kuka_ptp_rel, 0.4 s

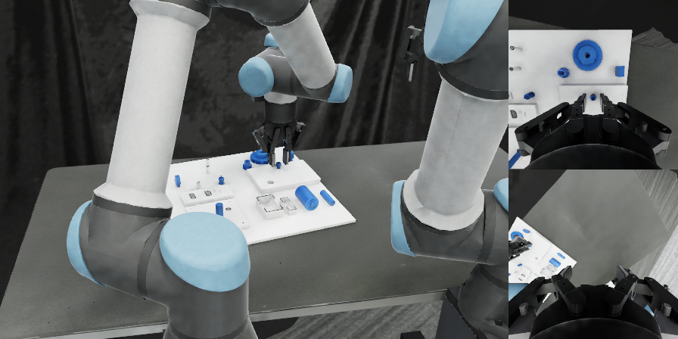R joints -204 -117 117 -89 -90 18, 322 -246 307, -1 0 -100, -67 -74 1, 85. L joints -216 -62 103 -131 -90 -45, 558 1 50, 1 0 -100, 14 -99 0, 28. Camera -603 313 661, 86 -19 -47, -21 -98 0

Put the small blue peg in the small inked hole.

L: PTP_REL {A1 0.02, A2 0.58, A3 0.14, A4 -0.65, A5 -0.03, A6 -0.07}
L: GRIP(26.7)
